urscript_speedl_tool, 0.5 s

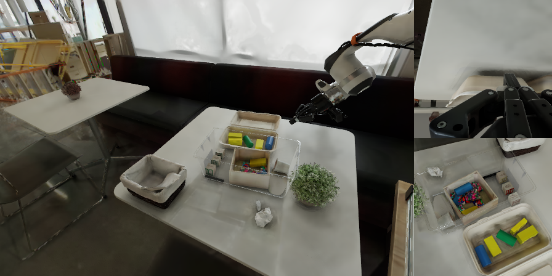R 368 497 825, -77 64 2, -6 -3 -100, 0. Camera 542, -4 56 83, 100 7 0

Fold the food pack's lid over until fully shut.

speedl(in_tool([0.004, 0.000, 0.024, 0.01, 0.00, 0.00]), a=5)
rq_move(254)
